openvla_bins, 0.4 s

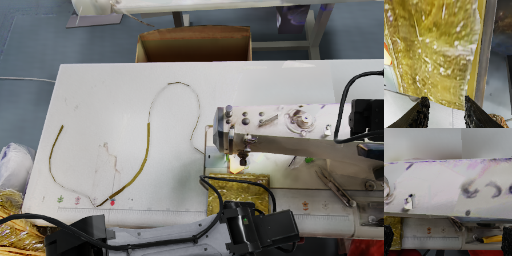R 334 -13 583, 11 -3 99, 99 3 -11, 94. L 103 208 761, 10 6 99, -4 100 -5, 32. Camera 864, -9 -42 -90

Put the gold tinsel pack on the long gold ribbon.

128 128 128 128 128 128 255 133 138 148 127 126 127 87
